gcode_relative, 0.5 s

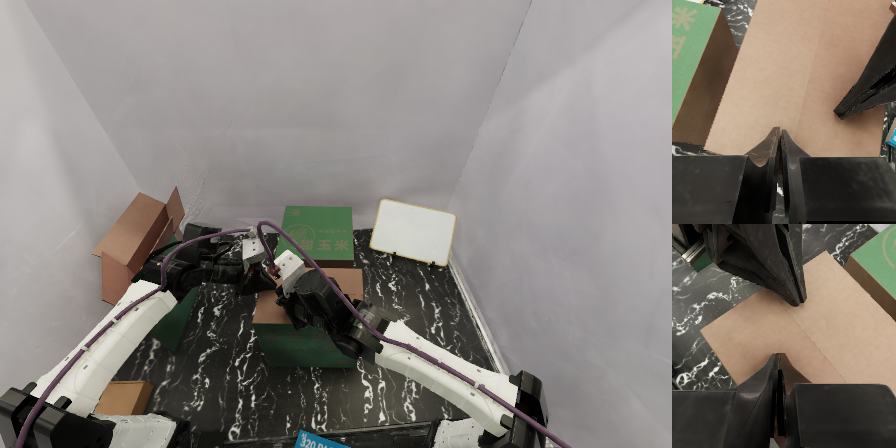R 244 59 281, 56 70 -44, 78 -62 0, 0. L 294 100 280, 23 -86 -45, -97 -26 1, 0. Camera -78 -56 867, 71 0 -71, 2 -100 1

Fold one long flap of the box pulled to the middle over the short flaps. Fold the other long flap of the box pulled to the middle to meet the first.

T1 G91 G1 X6.9 Y-37.5 Z21.5 A0.1 B1.0 C5.1 S0.0
T2 G91 G1 X3.4 Y19.5 Z20.4 A-0.1 B0.2 C-0.7 S15.0
